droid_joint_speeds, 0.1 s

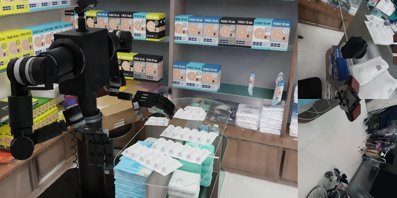R joints 96 -76 -131 -110 -91 87 62, 357 -491 108, 94 -3 -35, -2 -100 3, 117, tips -37 84 167, 68 210 227, 66 238 202, 64 257 170. L joints 89 77 139 113 68 -53 132, 328 262 21, 49 -55 -67, -72 -70 5, 117, tips -33 -92 163, 55 -219 212, 50 -245 186, 47 -262 153. Camera 995 -1610 873, -32 88 -34, 94 35 0

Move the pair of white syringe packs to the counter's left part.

[0.00, 0.00, 0.00, 0.00, 0.00, 0.00, 0.00, 0.00, 0.000, 0.000, 0.000, 0.000, 0.000, 0.000, 0.000, 0.000, 0.000, 0.000, 0.000, 0.000, 0.00, -0.02, -0.08, 0.07, -0.19, 0.02, 0.08, 0.34, 0.002, -0.022, -0.046, -0.407, 0.233, -0.147, -0.611, 0.421, -0.248, -0.588, 0.420, -0.219]
